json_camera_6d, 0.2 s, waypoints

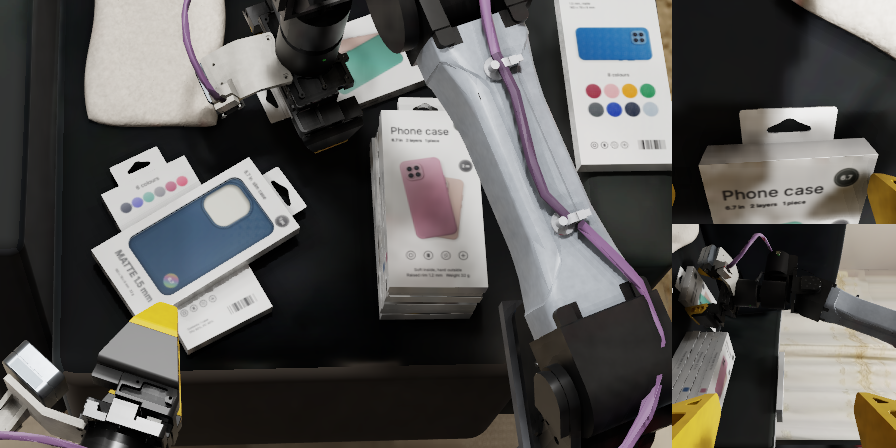R -129 83 1046, 28 -87 40, 8 -39 -92, 67. L -38 -132 1354, -13 31 94, -41 -88 24, 92. Camera 1229, 10 -38 -92
{"right": {"position": [-0.129, 0.083, 1.046], "rotation": [-0.955, -0.292, 0.039, 0.083, -0.394, -0.915], "gripper": 0.067}, "left": {"position": [-0.038, -0.132, 1.354], "rotation": [-0.903, 0.355, -0.242, -0.410, -0.880, 0.238], "gripper": 0.092}}

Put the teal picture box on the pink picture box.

{"right": {"position": [-0.129, 0.083, 1.046], "rotation": [-0.955, -0.293, 0.039, 0.084, -0.394, -0.915], "gripper": 0.067}, "left": {"position": [-0.037, -0.133, 1.356], "rotation": [-0.905, 0.352, -0.239, -0.407, -0.880, 0.243], "gripper": 0.093}}
